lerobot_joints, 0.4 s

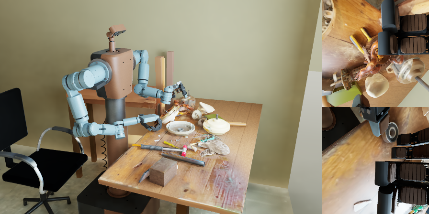R joints 105 -91 4 64 -103 -44 -65, 274 33 14, 13 3 -99, -94 -32 -13, 25, tips -68 -76 104, -78 -119 114, -49 -115 106, -14 -81 61, 5 -92 53. L joints -99 -121 -88 75 -74 110 -125, 354 415 145, 56 0 -83, -50 80 -34, 147, tips -81 47 121, -118 210 87, -92 222 82, -12 82 61, 8 92 53. Camera 945 -1677 848, -32 88 -34, 94 34 0
{"right_j1.pos": 105.0, "right_j2.pos": -91.0, "right_j3.pos": 3.9, "right_j4.pos": 63.7, "right_j5.pos": -103.2, "right_j6.pos": -44.0, "right_j7.pos": -65.1, "right_grip.pos": 17, "right_thumb_x.pos": -67.9, "right_thumb_y.pos": -76.2, "right_thumb_z.pos": 103.7, "right_index_x.pos": -77.5, "right_index_y.pos": -118.8, "right_index_z.pos": 114.4, "right_middle_x.pos": -48.7, "right_middle_y.pos": -115.1, "right_middle_z.pos": 105.8, "right_ring_x.pos": -14.1, "right_ring_y.pos": -81.4, "right_ring_z.pos": 61.1, "right_little_x.pos": 5.5, "right_little_y.pos": -92.1, "right_little_z.pos": 52.8, "left_j1.pos": -98.7, "left_j2.pos": -121.0, "left_j3.pos": -88.0, "left_j4.pos": 74.7, "left_j5.pos": -74.1, "left_j6.pos": 109.5, "left_j7.pos": -125.1, "left_grip.pos": 100, "left_thumb_x.pos": -81.0, "left_thumb_y.pos": 47.1, "left_thumb_z.pos": 120.7, "left_index_x.pos": -118.0, "left_index_y.pos": 210.3, "left_index_z.pos": 86.8, "left_middle_x.pos": -92.3, "left_middle_y.pos": 222.1, "left_middle_z.pos": 82.0, "left_ring_x.pos": -12.0, "left_ring_y.pos": 82.2, "left_ring_z.pos": 60.9, "left_little_x.pos": 8.3, "left_little_y.pos": 91.7, "left_little_z.pos": 52.8}

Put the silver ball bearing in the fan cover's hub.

{"right_j1.pos": 103.1, "right_j2.pos": -90.2, "right_j3.pos": 7.7, "right_j4.pos": 72.0, "right_j5.pos": -98.8, "right_j6.pos": -39.7, "right_j7.pos": -74.8, "right_grip.pos": 15, "right_thumb_x.pos": -68.0, "right_thumb_y.pos": -76.2, "right_thumb_z.pos": 103.7, "right_index_x.pos": -77.8, "right_index_y.pos": -119.3, "right_index_z.pos": 114.5, "right_middle_x.pos": -48.8, "right_middle_y.pos": -115.1, "right_middle_z.pos": 105.8, "right_ring_x.pos": -14.1, "right_ring_y.pos": -81.7, "right_ring_z.pos": 61.7, "right_little_x.pos": 5.5, "right_little_y.pos": -92.0, "right_little_z.pos": 52.7, "left_j1.pos": -98.7, "left_j2.pos": -121.0, "left_j3.pos": -88.0, "left_j4.pos": 74.7, "left_j5.pos": -74.1, "left_j6.pos": 109.5, "left_j7.pos": -125.1, "left_grip.pos": 100, "left_thumb_x.pos": -80.9, "left_thumb_y.pos": 47.0, "left_thumb_z.pos": 120.7, "left_index_x.pos": -118.0, "left_index_y.pos": 210.4, "left_index_z.pos": 86.8, "left_middle_x.pos": -92.3, "left_middle_y.pos": 222.1, "left_middle_z.pos": 82.0, "left_ring_x.pos": -12.0, "left_ring_y.pos": 82.3, "left_ring_z.pos": 61.1, "left_little_x.pos": 8.3, "left_little_y.pos": 91.7, "left_little_z.pos": 52.8}
